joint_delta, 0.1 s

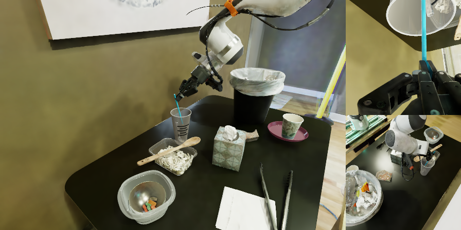R joints -8 34 3 -99 66 133 -115, 732 62 249, 35 66 -66, -87 49 2, 6. Camera 213 624 562, 62 -63 -46, -72 -69 -3

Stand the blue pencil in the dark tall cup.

R494570512522537538439494
